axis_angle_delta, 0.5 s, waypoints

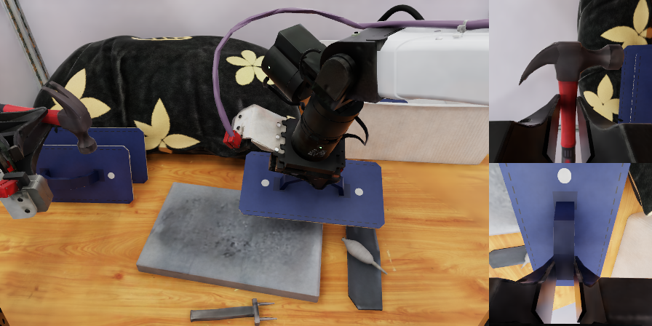R 267 -116 144, 33 17 -93, 94 -9 32, 20. L 283 298 235, 75 -66 -1, -2 -1 -100, 22. Camera -155 -23 549, 75 4 -67, 3 -100 -2

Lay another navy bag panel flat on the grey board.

right position: -0.8 9.2 -2.7; rotation: -0.08 0.97 -0.21 15.2; gripper: 0.0
left position: 0.0 0.0 0.0; gripper: 0.0
